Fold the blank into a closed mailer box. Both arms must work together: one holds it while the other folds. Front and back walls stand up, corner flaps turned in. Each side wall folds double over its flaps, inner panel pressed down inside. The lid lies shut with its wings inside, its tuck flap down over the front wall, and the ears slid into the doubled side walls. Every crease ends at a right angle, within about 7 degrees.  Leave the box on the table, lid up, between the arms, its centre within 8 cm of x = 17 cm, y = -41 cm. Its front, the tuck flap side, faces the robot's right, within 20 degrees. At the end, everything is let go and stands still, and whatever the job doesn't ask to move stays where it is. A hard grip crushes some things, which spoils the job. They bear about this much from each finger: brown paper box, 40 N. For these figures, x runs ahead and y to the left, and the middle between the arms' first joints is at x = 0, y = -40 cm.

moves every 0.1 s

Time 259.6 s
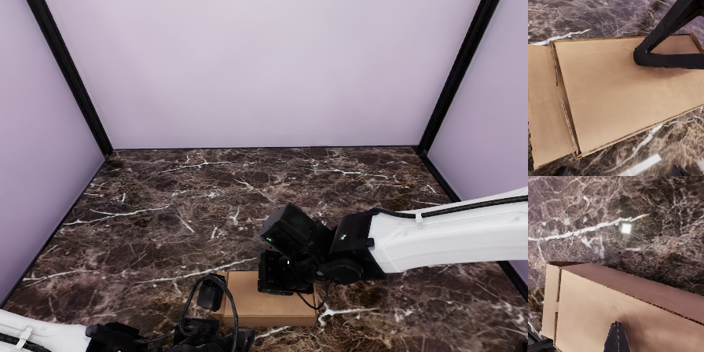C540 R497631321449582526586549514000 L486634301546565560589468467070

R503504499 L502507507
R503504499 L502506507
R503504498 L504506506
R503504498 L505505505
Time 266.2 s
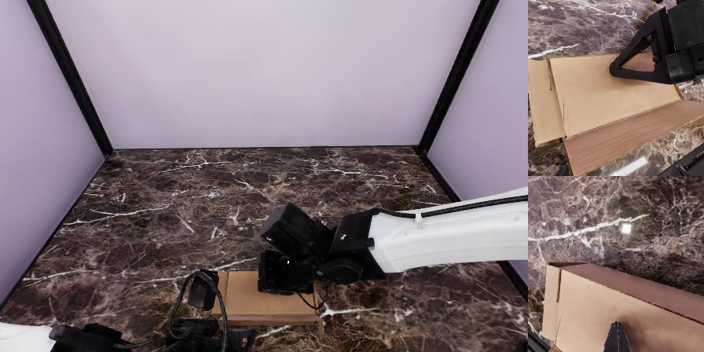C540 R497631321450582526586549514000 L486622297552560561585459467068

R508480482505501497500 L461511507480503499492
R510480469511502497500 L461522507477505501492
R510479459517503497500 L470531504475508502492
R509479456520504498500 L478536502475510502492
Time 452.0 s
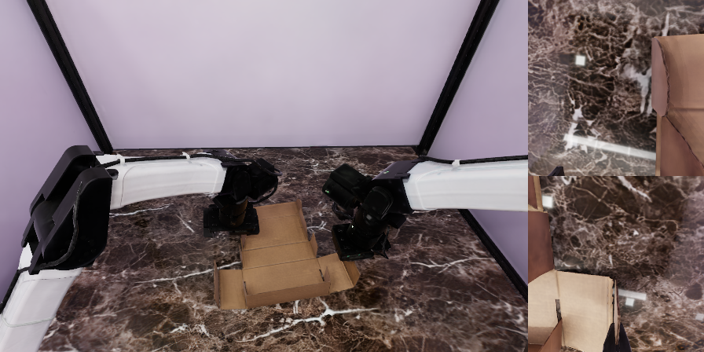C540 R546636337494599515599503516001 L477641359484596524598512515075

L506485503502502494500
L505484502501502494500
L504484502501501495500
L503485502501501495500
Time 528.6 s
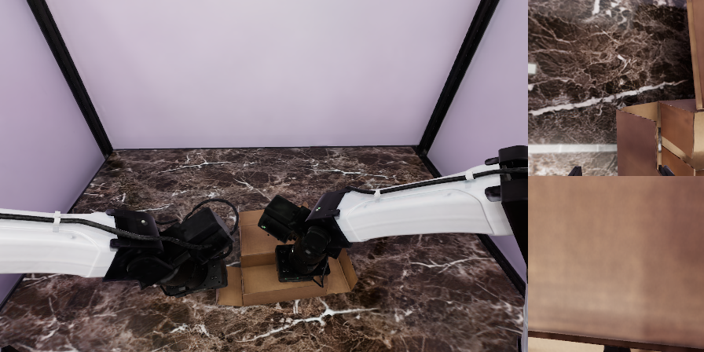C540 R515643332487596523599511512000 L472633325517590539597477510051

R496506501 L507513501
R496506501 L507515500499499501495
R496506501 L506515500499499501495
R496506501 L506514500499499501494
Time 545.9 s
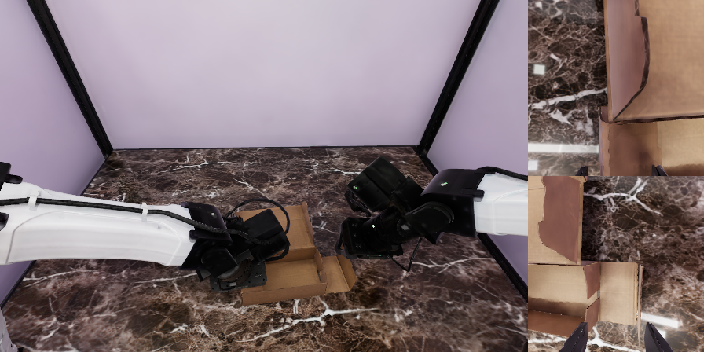C540 R542622334474590534596524512044 L489636328509592539599487510041

L496508501502499511495
L493507502503499511492
L491506502503499510492
L489504501503499509492
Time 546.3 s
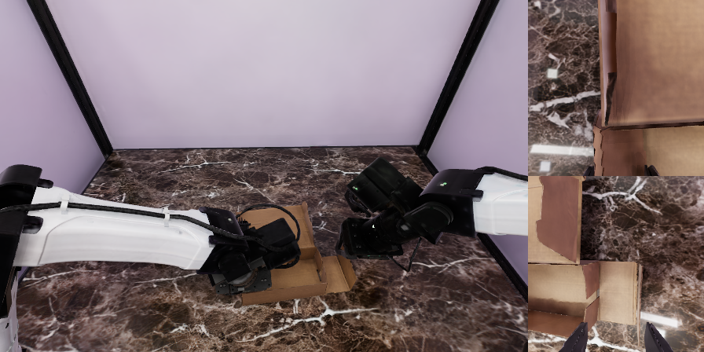C540 R542622334474590534597523511044 L489639328501592540599495510031

L489503501502499507492
L490502501501499506492
L492501501501500505492
L493501501501500505492
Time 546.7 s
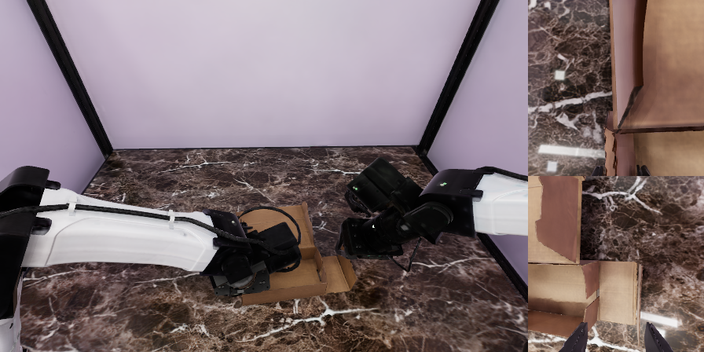C540 R542622333474590534597523511044 L487640328497591541599499510020

L493500501501500504492
L494500501501500503492
L494499501500500502494
L495499501
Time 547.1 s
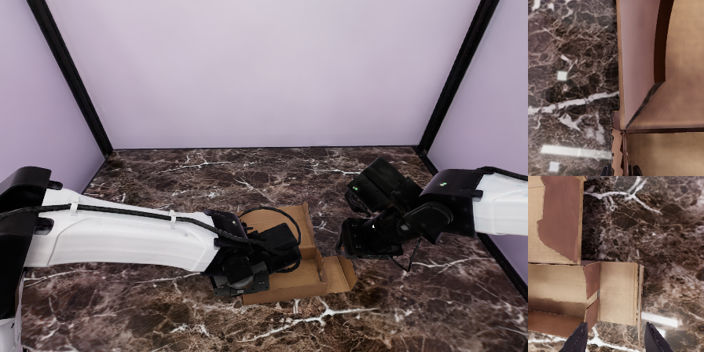C540 R542622333474590534597523511044 L487640328496591541599500510010

L495499501
L496499500
L496499501
L496499501
L496499501
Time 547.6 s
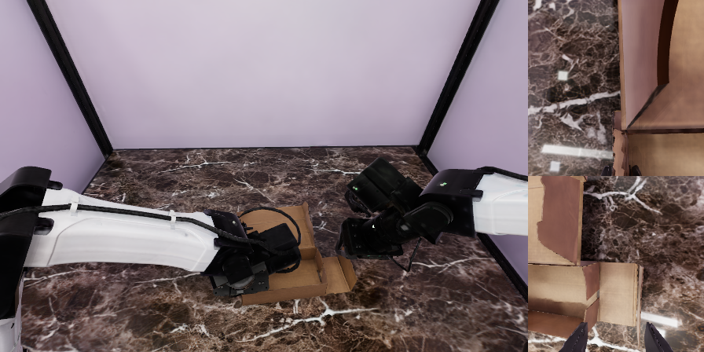C540 R542622333474590534597523511044 L487640328495591541599501510010

L497499500
hold
hold
hold
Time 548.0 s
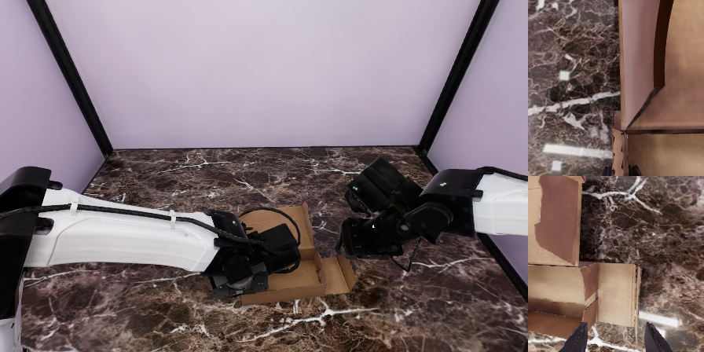C540 R542622333474590534597523511044 L486640328494591541599502510010

hold
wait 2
L500499501501500502500
L499499501500500504500
L499500501500500506500
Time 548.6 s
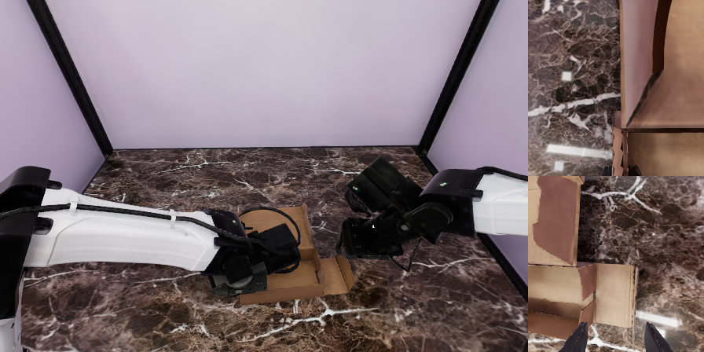C540 R542622334474590534597523511044 L485639328493591541599503510010

L500501501500500506500
L499504500499500507500
L498505499499500507500
L500504498499500505500
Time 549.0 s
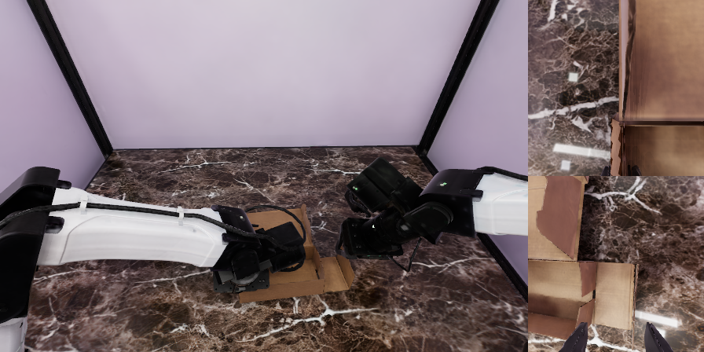C540 R542622334474590534597523511044 L485639329488590541599508510010

L500504498499500504500
L501504497
L501504498
L501505498
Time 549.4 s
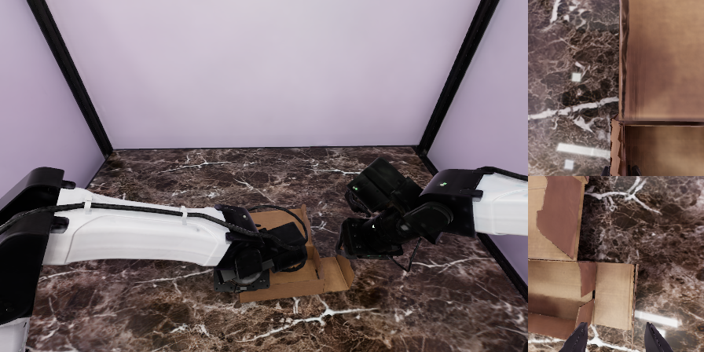C540 R542622334474590534597523511044 L485639329486590541599510510010

L501505498
L502503498
L502502499
hold
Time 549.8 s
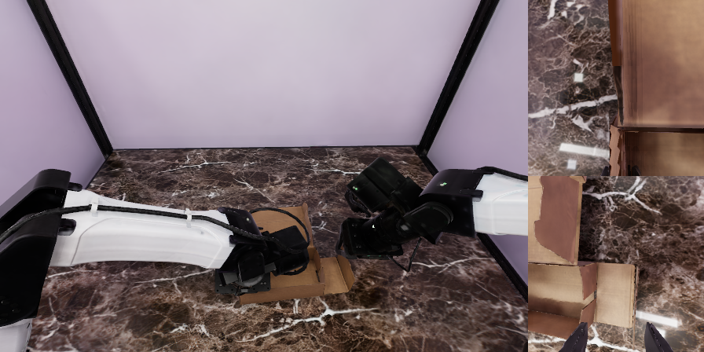C540 R542622334474590534597523511044 L485640328485590541599512510010

hold
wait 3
L500501500500500501500
L500502500
L499502500500500502500
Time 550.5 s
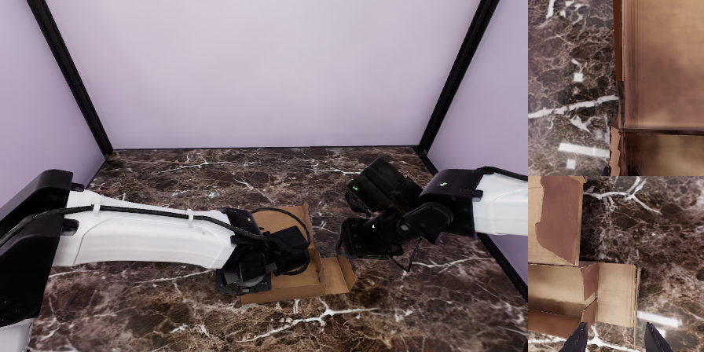C540 R542622334474590534597523511044 L486640328485590541599512510010

L499503499
L499503499
L499502499
L499502499
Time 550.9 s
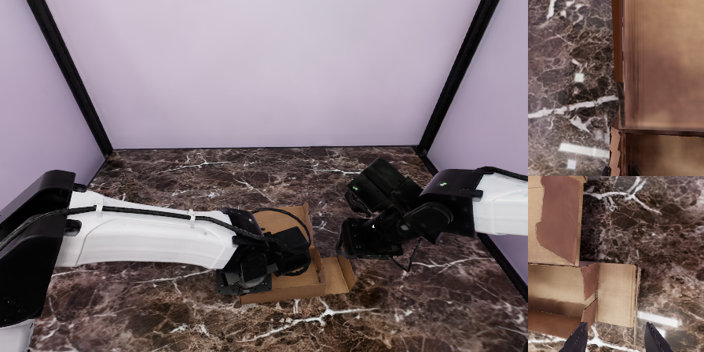C540 R542622334474590534597523511044 L486640328484590541599512511010

L499502499
L499502499
L499502499
L499502499
L499502499
L499502499
L499502499
L499502499
L499502499
L499502499
L499502499
hold
L499501499
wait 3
L499500499
hold
L499499499
L500499499499500498506
L500498499500500497506
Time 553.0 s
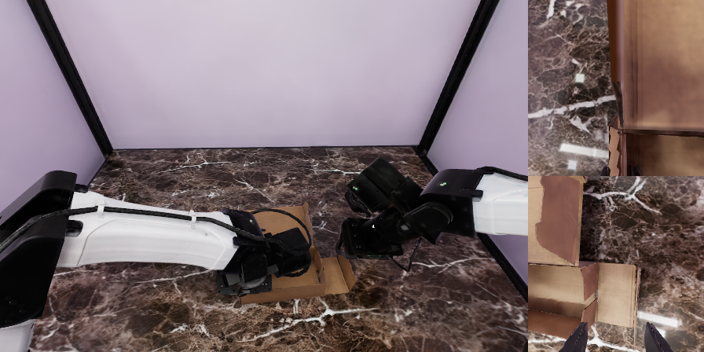C540 R542622334474590534597523511044 L485640328484590541599513510013

L501498500500500494506
L501496501501500491500
L503493502502500489500
L506487503502500487500
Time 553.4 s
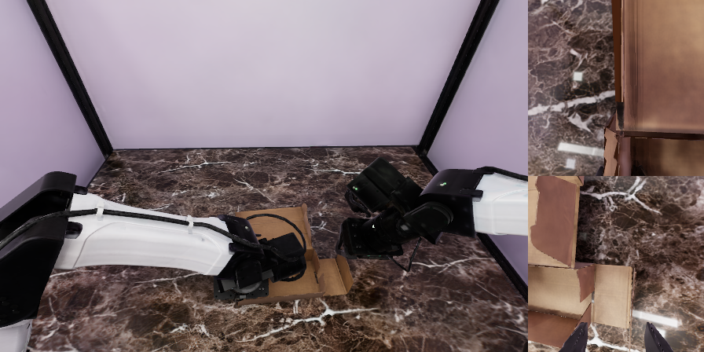C540 R542622334474590534597523511044 L484643327486590540599510510016

L506486503502500489500
L507486503501500491500
L506486504502500493500
L505486504502500493500
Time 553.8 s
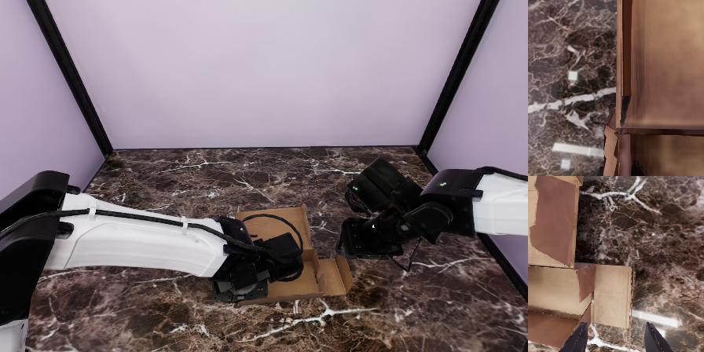C540 R542622334474590534597523511044 L485643327489591540599507510016

L505486504502500494500
L504486504502500494500
L503488505502500496500
L501494504
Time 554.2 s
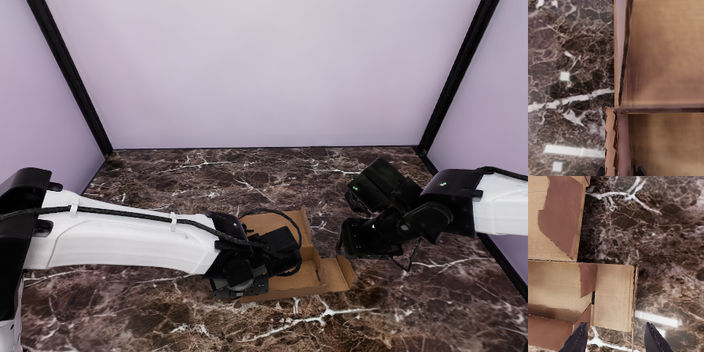C540 R542622334474590534597523511044 L486639327495591541600501510016

L499499503
L499503501
L499503501
L499503501
L499503501
L499502500
L499502500
L499502500
L499502500
L499502500
R489497491499502505495 L499502500
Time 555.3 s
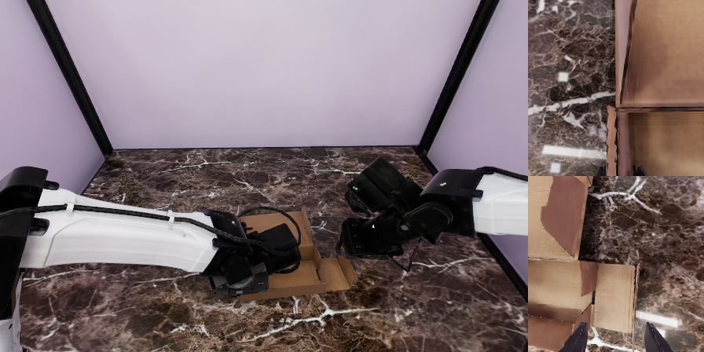C540 R542622334474590534597524511044 L486639328495591542600501510016

R477495481497503509495 L499502500
R474494479497503510492 L499502500
R469496473496502513492 L499503500
R470497474496502515492 L499503500
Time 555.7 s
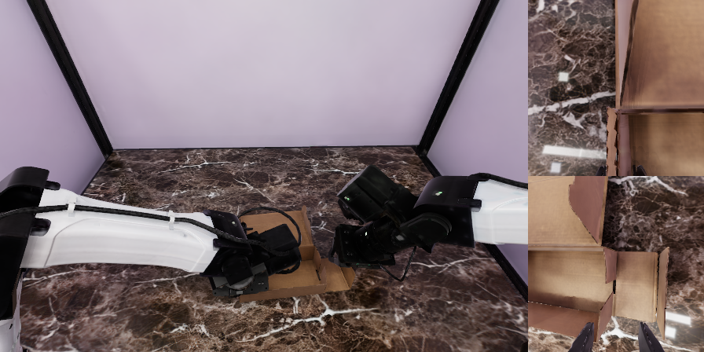C540 R535621328469589532595530509034 L486639328495591542600501510016

R471499473496501515492 L499503500
R475501473495500514492
R479503478496500513492 L499501501
R483504483497500512492 L500501501
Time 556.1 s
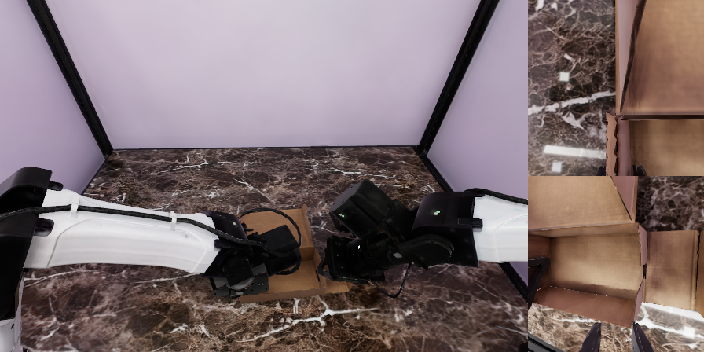C540 R528623322460587530592540507023 L486640328494591541600502510016

R486505486497499510492 L500502501
R488503488498499509492 L500502501
R488502489498499509492 L500502501
R490503489498498508493
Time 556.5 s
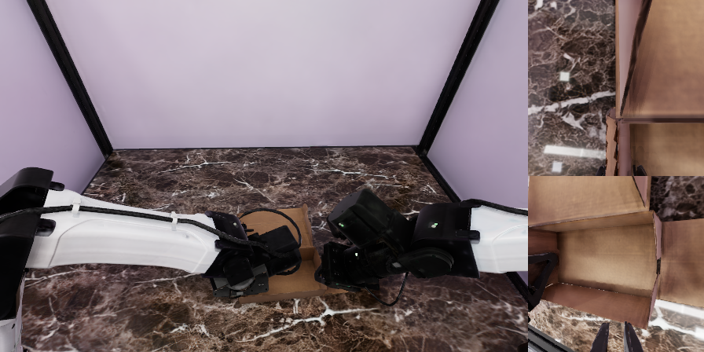C540 R525624320455585528589545506012 L486640328494591541599502510016

R492505490498498507495 L500502501
R494506491499498506495 L500503501
R495506492499498505495 L500503501
R496504492499498504500 L500502500
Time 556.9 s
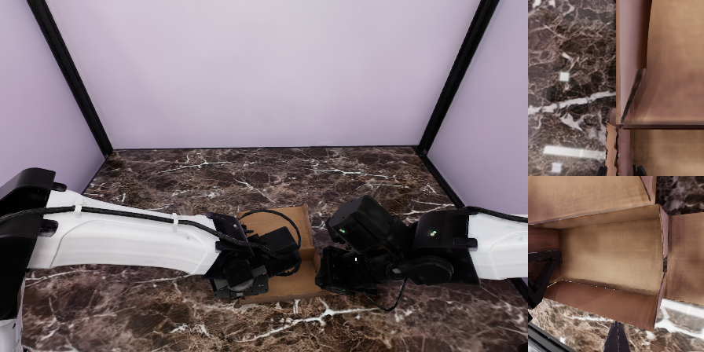C540 R524626319453584528588548505000 L486641328494591542599502510016

R496502493499498504500
R497501493499498503500
R498502493499498503500
R499502493499498502500
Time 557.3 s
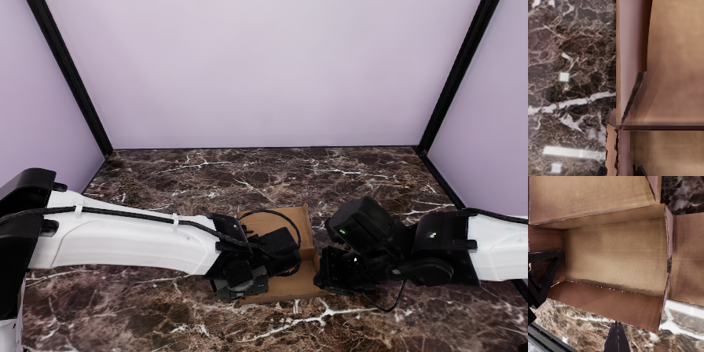C540 R524626318451583528587549505000 L486641328494591542599502510016

R499502494
R499499496
R498497499
R499497500
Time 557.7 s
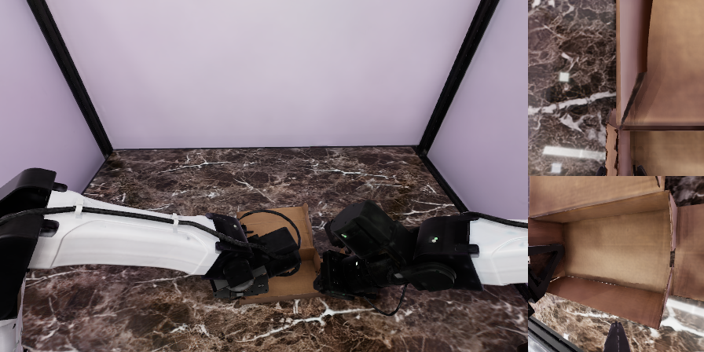C540 R523626317450582527586551506000 L486641328494591542599502510016

hold
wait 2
R500505498
R499509495500502500500
R499512496
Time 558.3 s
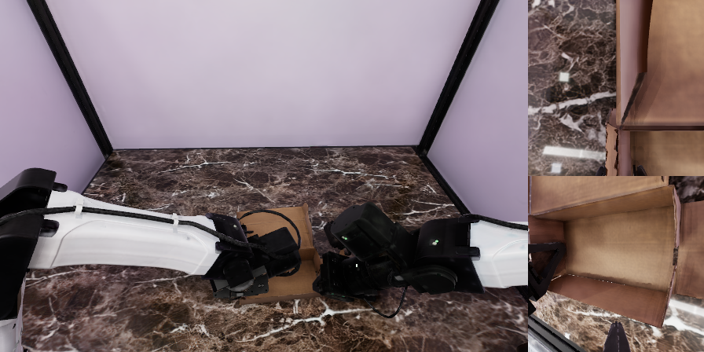C540 R523627316449582526586551506000 L486641328494591542599502510016

R500512498
R500509503
R500509505
R501510504
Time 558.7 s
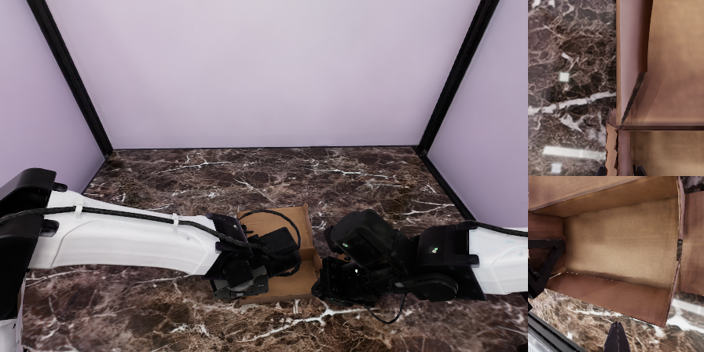C540 R522628315448581527585553506000 L486641328494591542599502510016

R502512504501502497500
R502512505501502497500
R503511506500501497500
R503509507500501497500
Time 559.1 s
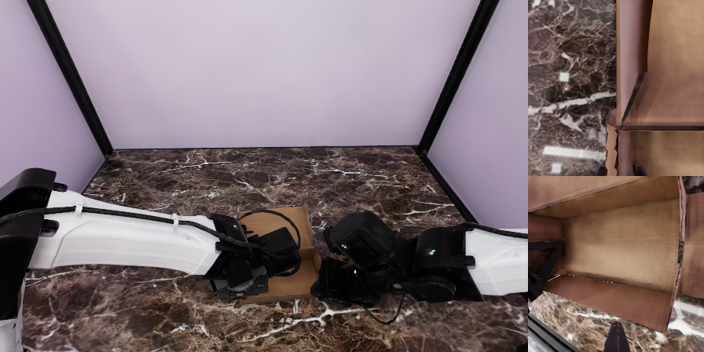C540 R522629315447581527585553506000 L486641328494591542599502510016

R503508508500501497500
R502508508500501497500
R502508509500501497500
R501506509
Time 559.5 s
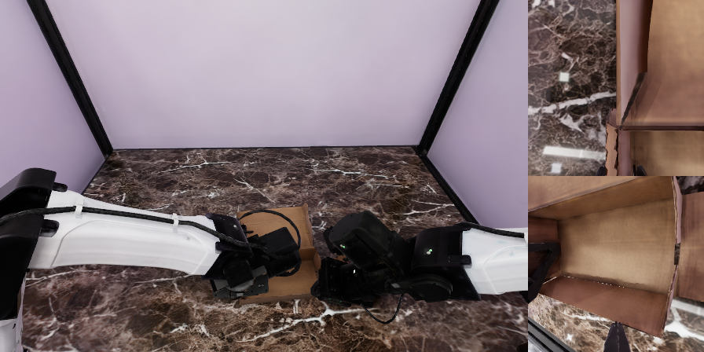C540 R522630316449582527585552504000 L486641328494591542599502510016

R500504509
R499503509
R499502509
R498502508
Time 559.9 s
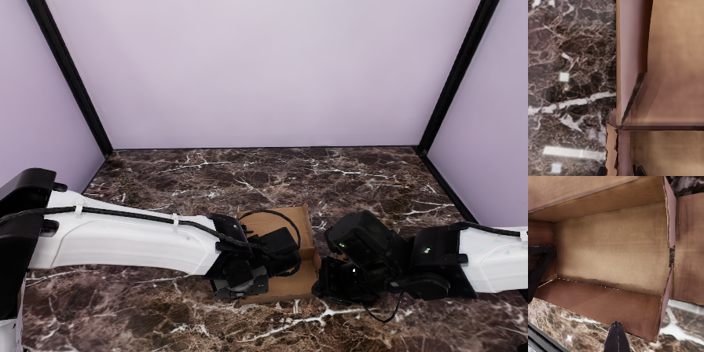C540 R523631317449582527586552503000 L486641328494591542599502510016

R498501508
R498501507
R498500507
R497500506
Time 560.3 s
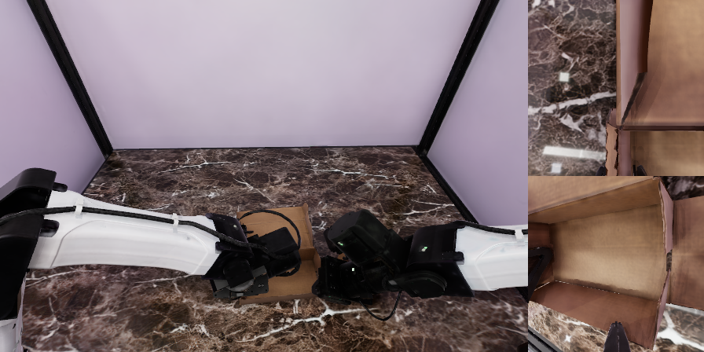C540 R523632318450582527586551504000 L486641328494591542599502510016

R497498504
R498498502
hold
hold
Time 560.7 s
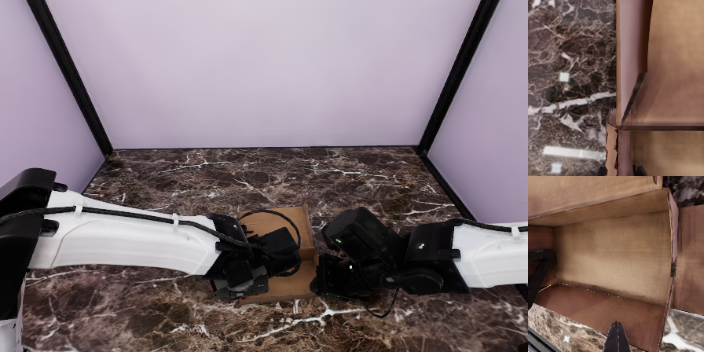C540 R522631318450582527586551505000 L486641328494591542599502510016

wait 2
R500499497
R501498494
R501497489
R502497486
R503499482
R505502481
R509508485
